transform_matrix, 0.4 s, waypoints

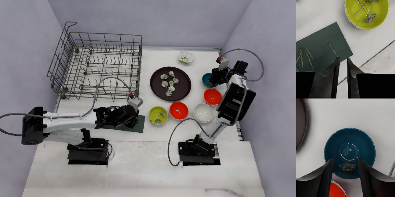R 431 -431 97, 70 32 -64, 41 -91 0, 46. L 122 36 107, 48 -50 -72, -53 -82 22, 13. Camera -199 -21 976, 47 0 -88, 4 -100 2
right matrix: 0.588 0.412 0.696 0.431 0.264 -0.911 0.315 -0.431 0.765 -0.001 -0.645 0.097; gripper: 0.046
left matrix: 0.700 -0.530 0.478 0.122 -0.275 -0.818 -0.505 0.036 0.659 0.222 -0.719 0.107; gripper: 0.013

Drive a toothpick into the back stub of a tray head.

right matrix: 0.701 0.356 0.618 0.412 0.253 -0.934 0.252 -0.381 0.667 -0.020 -0.745 0.115; gripper: 0.060
left matrix: 0.759 -0.411 0.505 0.119 -0.229 -0.895 -0.384 0.039 0.610 0.176 -0.773 0.089
